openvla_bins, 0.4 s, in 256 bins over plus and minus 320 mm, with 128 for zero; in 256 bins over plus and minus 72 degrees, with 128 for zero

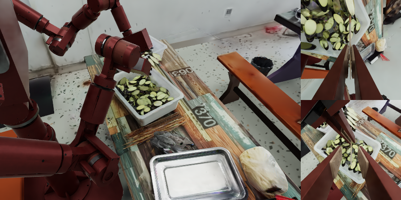R -49 -114 830, 24 10 96, 93 26 -26, 26. L -31 -130 880, 38 85 37, 85 -16 -50, 2. Camera 751, -1 -71 -71

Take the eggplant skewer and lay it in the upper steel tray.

128 128 128 128 128 128 90 126 124 120 130 128 127 4
